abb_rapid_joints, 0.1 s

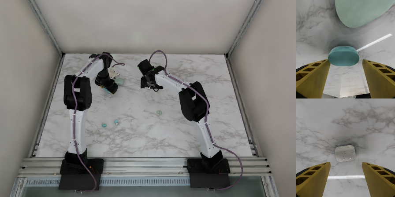R joints 36 132 107 -45 15 33, 455 -37 52, 42 -2 -91, -3 -100 1, 74. L joints -9 135 113 -70 -1 23, 438 229 26, -5 1 -100, -55 -84 2, 71. Camera -164 1 956, 50 -1 -86, -1 -100 1
T_ROB_R: MoveAbsJ [36.4,131.6,107.0,-45.1,15.1,33.3], vmax, fine, tool0;
T_ROB_R: g_MoveTo 73.8;
T_ROB_L: MoveAbsJ [-9.4,135.4,112.6,-69.9,-0.7,23.0], vmax, fine, tool0;
T_ROB_L: g_MoveTo 71.1;

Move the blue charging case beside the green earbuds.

T_ROB_R: g_MoveTo 74.1;
T_ROB_L: MoveAbsJ [-9.1,136.0,112.1,-66.5,-0.7,23.4], vmax, fine, tool0;
T_ROB_L: g_MoveTo 65.0;
